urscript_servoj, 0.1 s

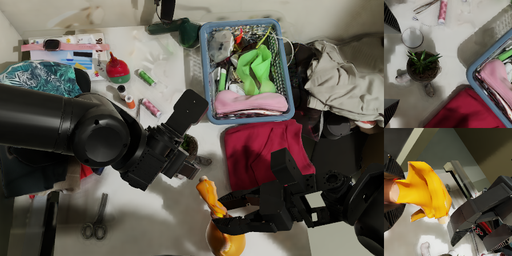R joints 14 -53 7 -144 -49 58 42, 204 -64 140, -10 85 -52, 85 -20 -49, 35. L joints 70 149 56 -126 141 22 52, 340 29 124, 26 -16 -95, -62 -78 -4, 88. Camera 151 15 855, 32 -3 -95, -2 -100 3
servoj([0.2434, -0.9260, 0.1171, -2.5208, -0.8563, 1.0189, 0.7256]) # right
rq_move(161) # right
servoj([1.2301, 2.6010, 0.9800, -2.2033, 2.4539, 0.3755, 0.9135]) # left
rq_move(18) # left

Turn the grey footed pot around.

rq_move(202) # right
servoj([1.2622, 2.6530, 0.9964, -2.1012, 2.5239, 0.3794, 0.8912]) # left
